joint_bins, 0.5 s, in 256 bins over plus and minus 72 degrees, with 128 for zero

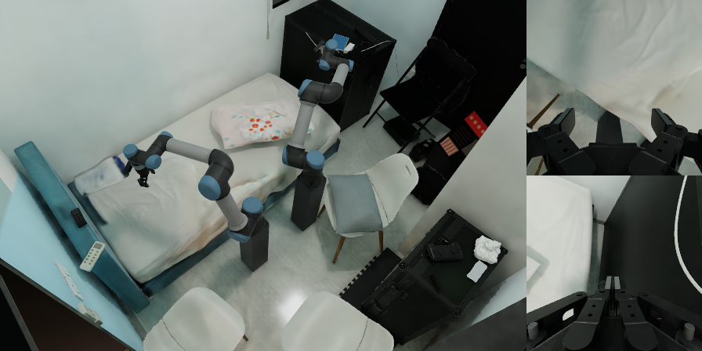R joints 120 -44 55 -128 -73 294, 623 -912 826, 47 -23 -85, 9 -95 31, 1. L joints -155 -72 79 -92 -94 -11, 490 606 868, -7 -11 -99, 59 -81 5, 85. Camera -857 917 2775, 42 -36 -83, -65 -76 1

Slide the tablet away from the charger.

128 131 120 113 123 156 0 144 124 121 129 142 97 255
